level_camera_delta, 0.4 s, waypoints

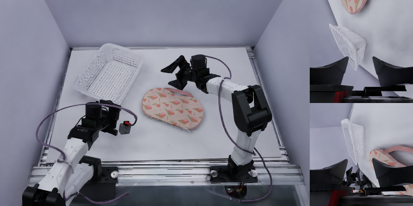R 62 810 611, -68 47 57, 43 88 -21, 87. L -209 835 430, 35 66 67, -18 75 -64, 86. Camera 954, 0 87 49, 100 0 0

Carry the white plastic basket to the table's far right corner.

R449490534503496504501 L521467527510465494501
